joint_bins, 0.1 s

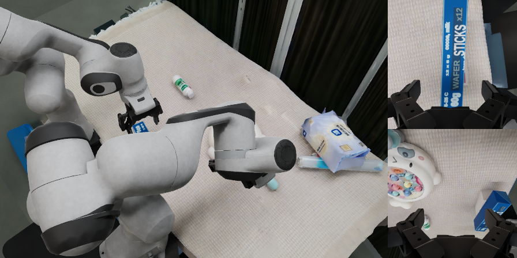R joints 6 -33 -28 -162 21 120 16, 308 -247 218, 0 57 -82, -100 0 0, 85. L joints -28 -42 -28 -175 -35 136 28, 183 18 164, -2 -13 -99, -99 13 0, 85. Camera -90 -624 1197, 33 43 -84, 80 -61 0

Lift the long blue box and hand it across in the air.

128 128 128 128 128 128 128 255 128 132 127 128 127 132 128 255
